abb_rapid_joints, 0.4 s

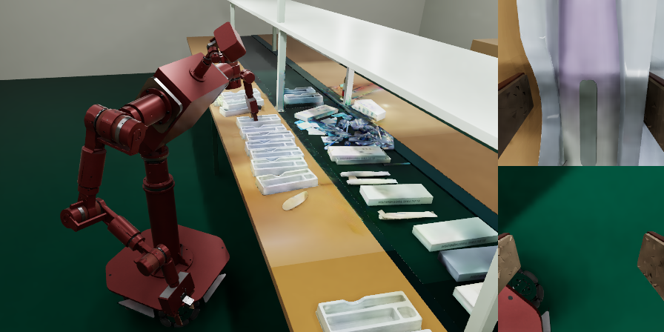R joints 118 -77 -86 -76 18 54 -9, 381 -401 -287, 22 2 -98, -1 -100 -2, 74. L joints -50 -63 20 -110 -77 67 3, 136 794 24, 16 12 -98, 60 -80 0, 62. Base. Head 52 65. Camera 999 -1188 854, -37 80 -47, 91 41 0
T_ROB_R: MoveAbsJ [118.3,-76.6,-85.8,-76.5,18.4,53.9,-8.8], vmax, fine, tool0;
T_ROB_R: g_MoveTo 73.8;
T_ROB_L: MoveAbsJ [-50.0,-62.7,20.5,-109.6,-76.6,66.8,3.5], vmax, fine, tool0;
T_ROB_L: g_MoveTo 61.6;
Set_base [0.0,0.0,0.0];
Set_head [52.4,65.1];

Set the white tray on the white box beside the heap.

T_ROB_L: MoveAbsJ [-50.0,-62.7,20.5,-109.6,-76.7,66.7,3.5], vmax, fine, tool0;
T_ROB_L: g_MoveTo 32.8;
Set_head [52.4,65.2];
